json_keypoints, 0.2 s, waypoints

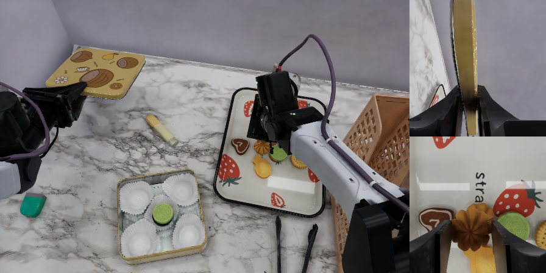R 519 -67 72, 65 7 -76, 2 -100 -7, 42. L 471 358 190, 98 1 -20, 20 1 98, 12. Camera 49 -7 752, 53 10 -84, 19 -98 0
{"right": {"points": [441.1, -75.2, 162.9, 518.1, -36.2, 74.0, 519.1, -98.2, 69.4]}, "left": {"points": [353.3, 356.8, 213.5, 474.1, 358.6, 205.5, 467.8, 358.1, 174.1]}}

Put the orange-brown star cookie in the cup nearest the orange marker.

{"right": {"points": [406.4, -53.6, 216.2, 491.4, -23.1, 133.3, 487.7, -72.5, 126.4]}, "left": {"points": [353.3, 356.9, 213.5, 472.9, 358.6, 199.7, 469.0, 358.4, 180.1]}}
